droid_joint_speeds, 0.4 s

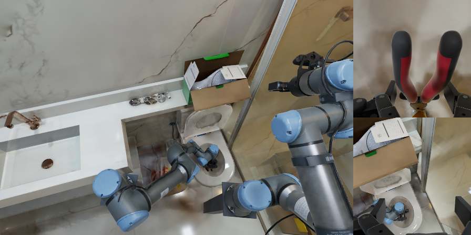R joints -73 -54 -111 -76 81 15, 375 -376 447, 50 -2 -86, -2 -100 1, 87. L joints -134 -215 -21 -44 81 128, 333 -261 -656, -22 0 -98, -13 99 3, 64. Camera -113 24 1046, 48 2 -88, 8 -100 2

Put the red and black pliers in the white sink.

[0.00, 0.00, 0.00, 0.00, 0.00, 0.00, 0.01, 0.00, 0.00, -0.01, 0.01, 0.00, 0.00, 0.32]
